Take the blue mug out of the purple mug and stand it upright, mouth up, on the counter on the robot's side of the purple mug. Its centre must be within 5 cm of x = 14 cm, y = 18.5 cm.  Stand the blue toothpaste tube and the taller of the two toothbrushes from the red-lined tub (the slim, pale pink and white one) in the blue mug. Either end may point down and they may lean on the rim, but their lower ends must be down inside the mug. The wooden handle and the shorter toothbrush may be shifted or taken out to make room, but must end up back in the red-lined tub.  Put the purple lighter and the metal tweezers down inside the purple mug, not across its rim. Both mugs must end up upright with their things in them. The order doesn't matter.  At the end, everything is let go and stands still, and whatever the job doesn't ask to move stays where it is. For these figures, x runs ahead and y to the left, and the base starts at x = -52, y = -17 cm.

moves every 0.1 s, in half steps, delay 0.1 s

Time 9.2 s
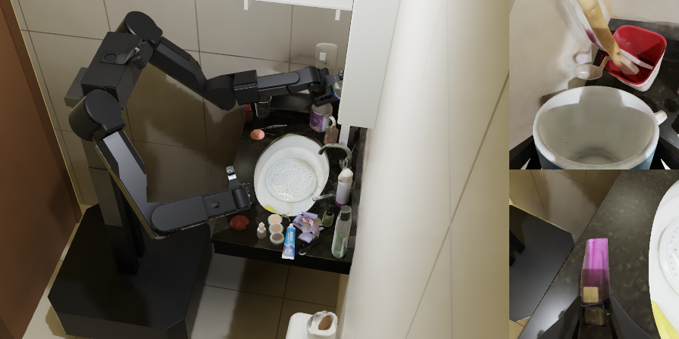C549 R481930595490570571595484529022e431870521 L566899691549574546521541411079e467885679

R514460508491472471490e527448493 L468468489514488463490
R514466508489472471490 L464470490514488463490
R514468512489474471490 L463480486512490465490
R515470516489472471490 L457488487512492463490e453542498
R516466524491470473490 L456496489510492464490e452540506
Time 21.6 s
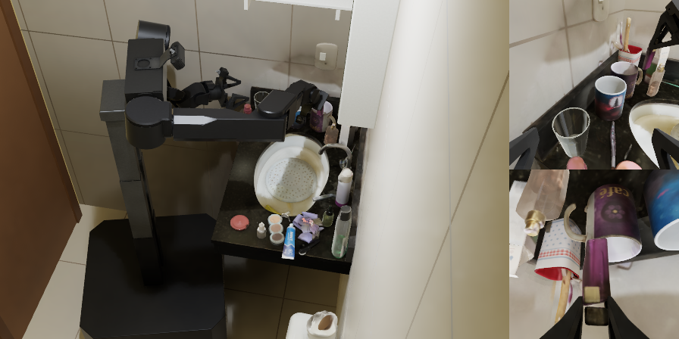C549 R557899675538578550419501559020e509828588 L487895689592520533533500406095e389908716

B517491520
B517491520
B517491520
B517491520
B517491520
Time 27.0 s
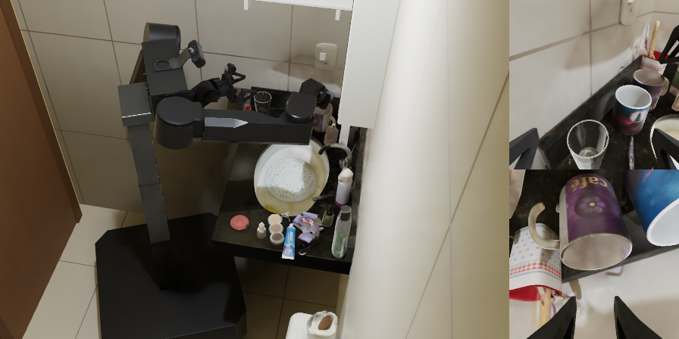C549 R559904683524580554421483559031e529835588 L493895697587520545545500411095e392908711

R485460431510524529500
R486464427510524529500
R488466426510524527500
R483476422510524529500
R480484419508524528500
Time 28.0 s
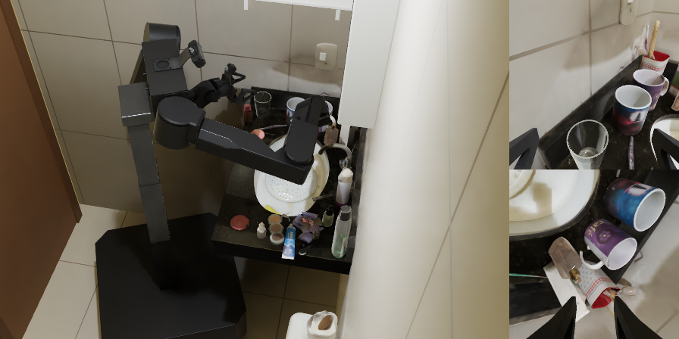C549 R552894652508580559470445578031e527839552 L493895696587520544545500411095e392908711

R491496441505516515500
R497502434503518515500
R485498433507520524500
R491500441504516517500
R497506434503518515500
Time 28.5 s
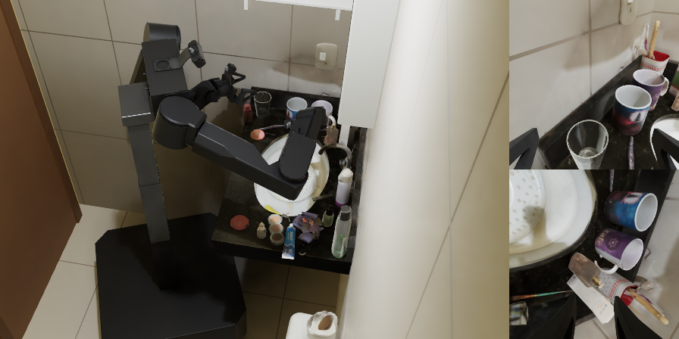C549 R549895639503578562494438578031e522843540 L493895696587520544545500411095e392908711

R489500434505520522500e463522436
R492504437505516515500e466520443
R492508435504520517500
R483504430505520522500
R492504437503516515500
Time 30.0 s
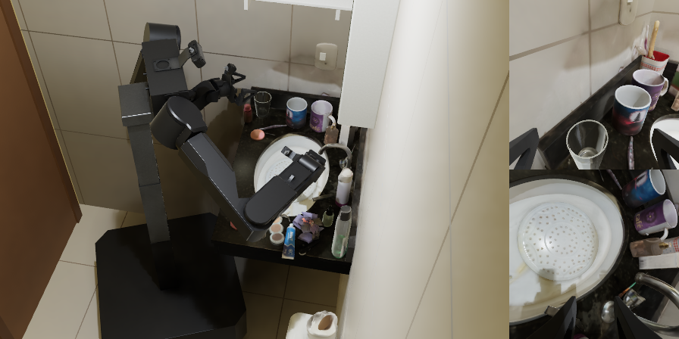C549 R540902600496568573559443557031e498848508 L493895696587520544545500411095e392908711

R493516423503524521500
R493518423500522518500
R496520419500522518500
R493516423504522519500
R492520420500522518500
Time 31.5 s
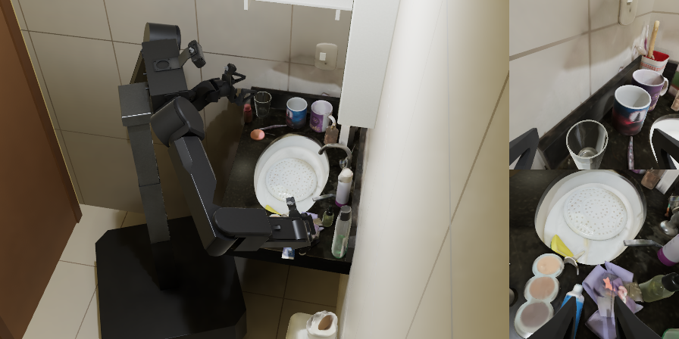C549 R530916555502554584597479511031e477839493 L493895696587520544545500411095e392908711

R479522413500520518500e480490489
R483518422498518516500e481492492
R488512434497516512500
R499498452497510505500
R496504464497508505500
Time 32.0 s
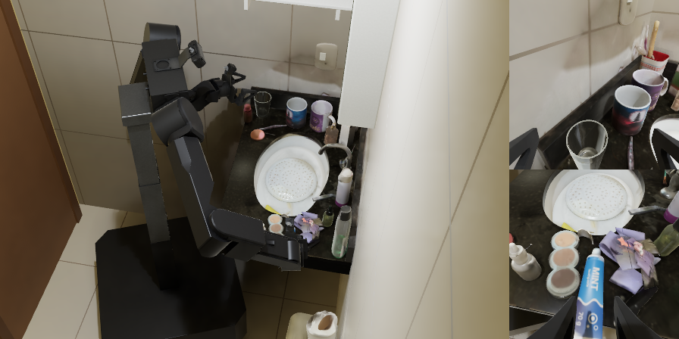C549 R526921541505553585600493498031e475839492 L493895696587520544545500411095e392908711

R494510472499508506500
R492514473499508506500
R491516477499506504500
R492512482501504504500
R491512484501504506500
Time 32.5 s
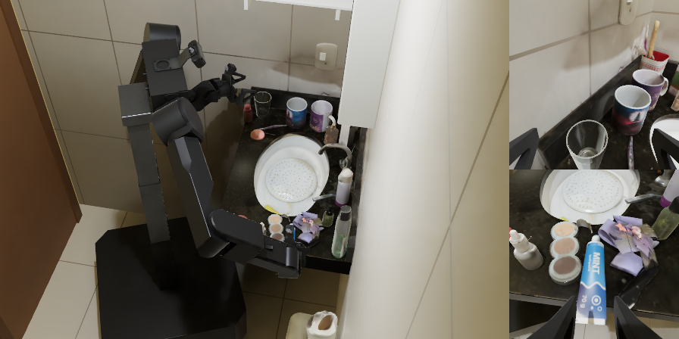C549 R525924536508553585600496493031e474839492 L493895696587520544545500411095e392908711

R494514488499504506500
R490518491499504506500
R493512496
R493506496
hold
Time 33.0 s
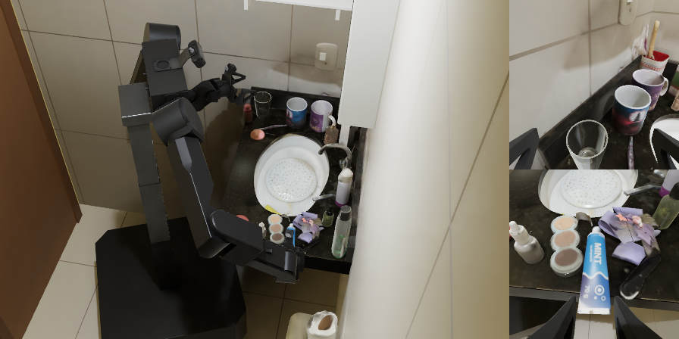C549 R525926534509553584600499490031e475840492 L493895696587520544545500411095e392908711

hold
hold
hold
hold
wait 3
R502524511500502500521
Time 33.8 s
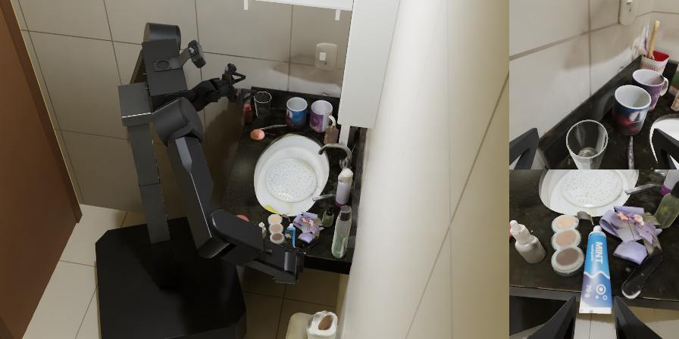C549 R524926534509553584600499490031e475841492 L493895696587520544545500411095e392908711

R503546521500502500521
R499542522502500502512
R497536522502500502500
R502532511
R501536513500502500500
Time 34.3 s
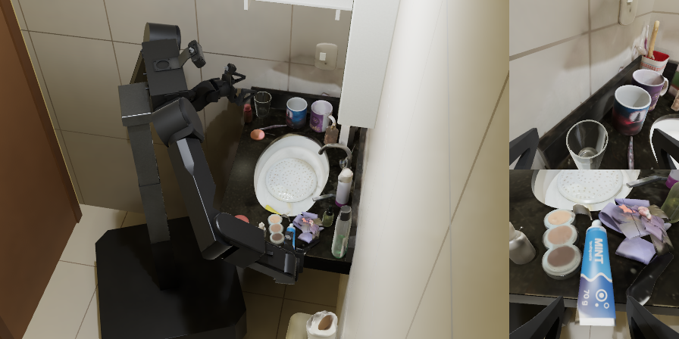C549 R525934537510552585599499489051e477846494 L493895696587520544545500411095e392908711

R498530516
R498520516
R501510515
R502506517
R501504521
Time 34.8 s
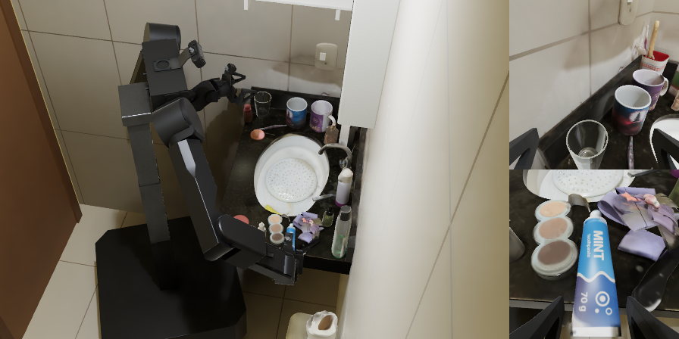C549 R525939540510553584599500488051e478850496 L493895696587520544545500411095e392908711

R502504525
R502506519
R501508515
R500508510
R501504506
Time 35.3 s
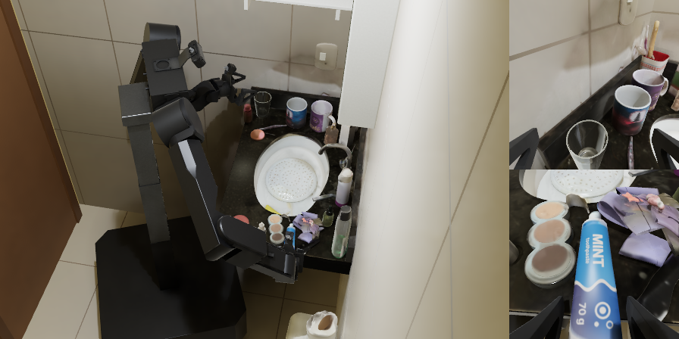C549 R525940543511552585599500488051e479852496 L493895696587520544545500411095e392908711

hold
hold
hold
hold
hold
hold
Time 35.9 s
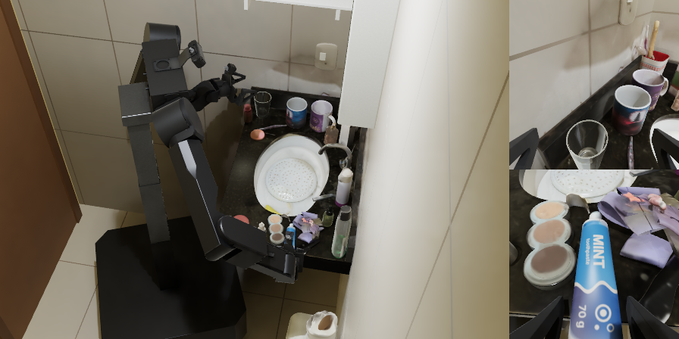C549 R525941543510552585599500488051e479852497 L493895696587520544545500411095e392908711

R500500502500500500492
R500500502500500500492
R500500502500500500485
R498500502500500500485
R498500502500500500485
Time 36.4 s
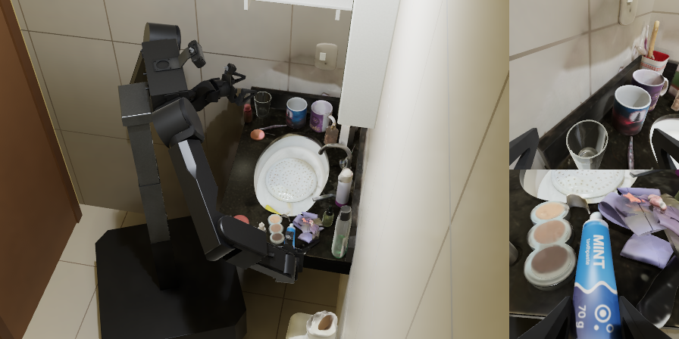C549 R525941543510552585599500488038e479852497 L493895696587520544545500411095e392908711

R498500502500500500485
R498500502500500500492
R500500500500500500492
R499496485498500500492
R498492475
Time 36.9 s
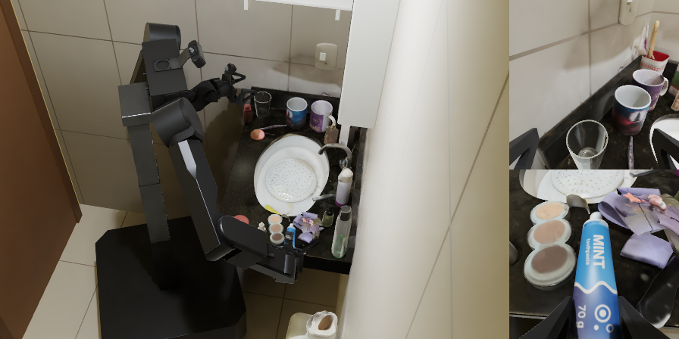C549 R525941543510552585599500488037e478852496 L493895696587520544545500411095e392908711

R496478464
R496468454
R500446453
R503430462
R511420517497494487490
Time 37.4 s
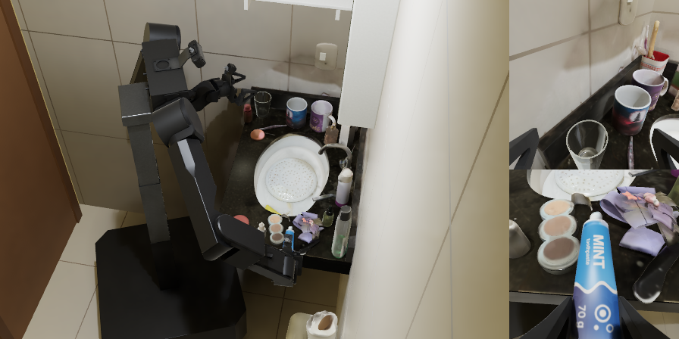C549 R524936537510553584599501488037e477848495 L493895696587520544545500411095e392908711

R521422562495486476490
R515430589499480475490
R517440586499480475490
R520446576498482475490
R520448572496482474490
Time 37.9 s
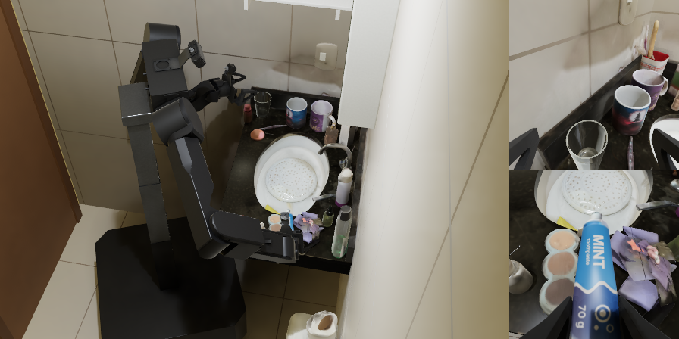C549 R525927551509558581599486499037e475842492 L493895696587520544545500411095e392908711

R516450575496480474490
R516452573498482475490
R514452581498480475490
R513454585498478475490
R512452581499480475490
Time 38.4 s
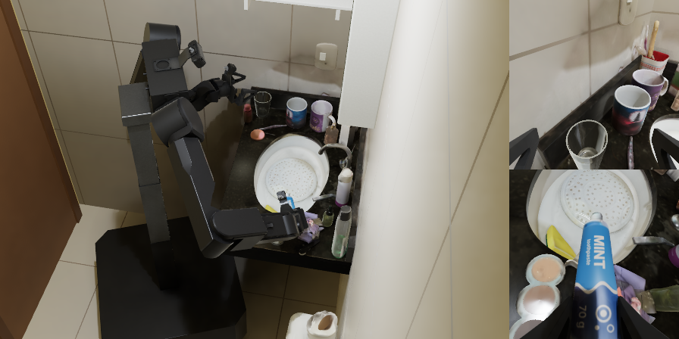C549 R528921565509564577594469515036e476842493 L493895696587520544545500411095e392908711

R513454577498480475490
R511454576496478474490
R512452573499480477490e517524514
R510454574499478475490e519526517
R510456574496478472490
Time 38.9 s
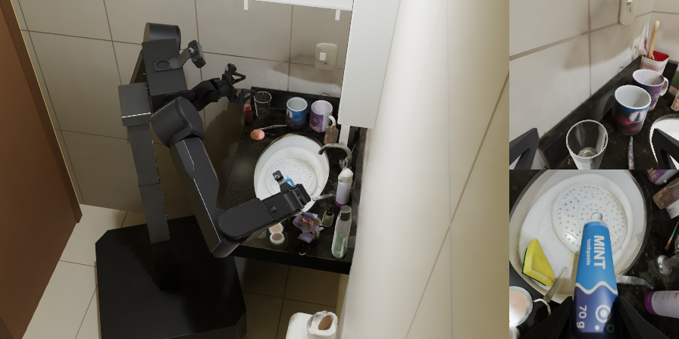C549 R530915582510567574583453531036e481847496 L493895696587520544545500411095e392908711

R501464566496482481490
R506456571499480477490
R509460570494478474490
R504462562497480479490
R501460566497478477490
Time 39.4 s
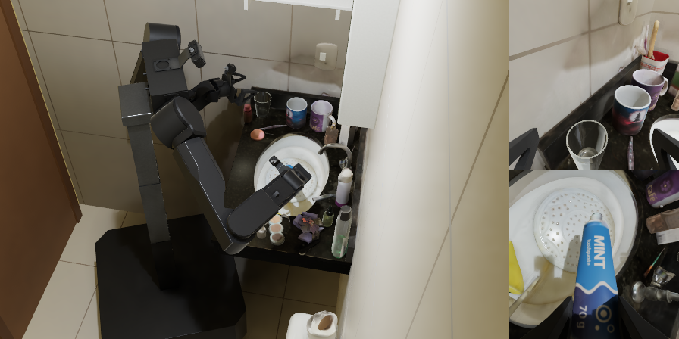C549 R532910596511570571568442546036e488853502 L493895696587520544545500411095e392908711

R504464564492478473490
R502462562499480479490
R501460566499478479490
R505468561490478473490
R503464558497482479490
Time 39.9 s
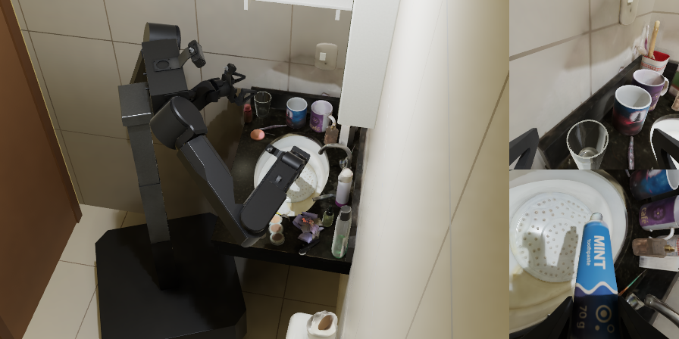C549 R533906609513573567548436560036e496857510 L493895696587520544545500411095e392908711

R498462561499478479490
R503470558490476473490
R500468553496482481490
R496462561497480479490
R502472556489478475490
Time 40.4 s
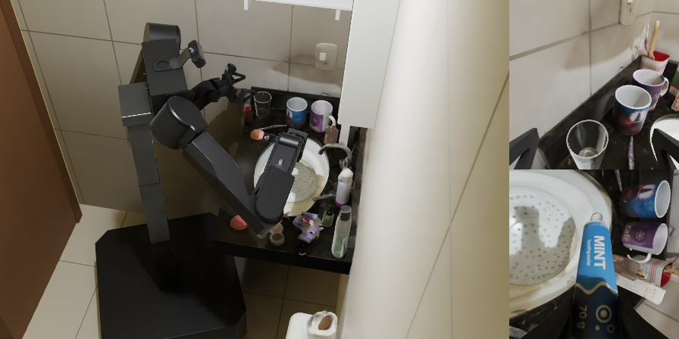C549 R533901623515574565527434570036e507858521 L493895696587520544545500411095e392908711

R502466552496480481490
R500466555497480479490
R504474552490478473490
R499466576491470469490
R502462579491470467490
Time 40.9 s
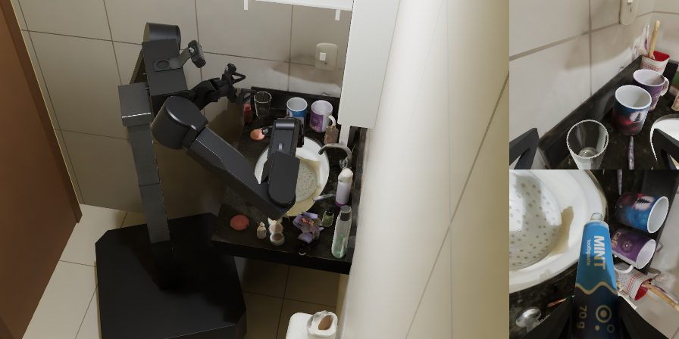C549 R534898636520576562501437577036e516855534 L493895696587520544545500411095e392908711

R502472570489472469490
R505474569487474468490
R507476567486476470490
R510476566489476469490
R512478562489476469490
